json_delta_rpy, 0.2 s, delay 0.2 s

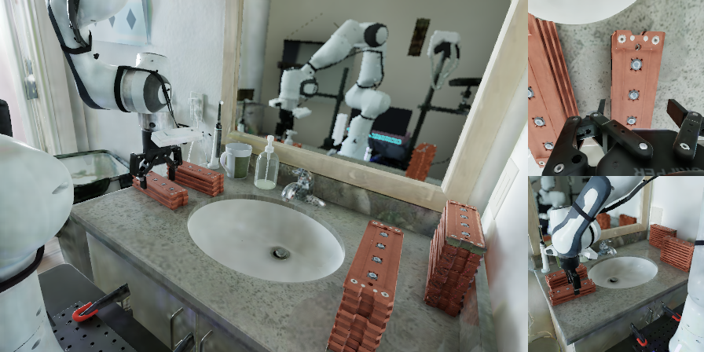R 440 240 41, 0 0 -100, -100 9 0, 88. Camera -44 -374 401, 81 45 -38, 52 -85 11

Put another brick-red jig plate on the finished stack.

{"arm": {"position": {"x": 0.1, "y": 0.3, "z": -0.2}}}
